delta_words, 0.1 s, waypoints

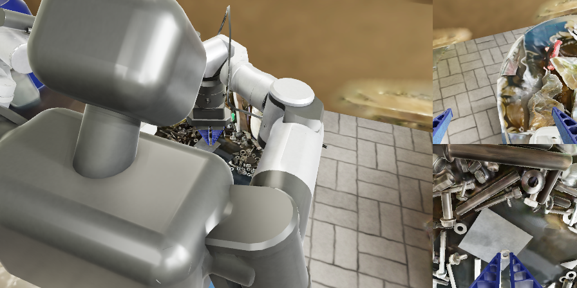R -15 747 618, 0 100 -1, 100 0 -1, 11. L -291 572 759, 48 58 66, 82 -3 -57, 103. Camera 773, 0 78 63, 100 0 0

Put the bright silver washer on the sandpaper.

R left 1 down 6 ccw 2 close 11
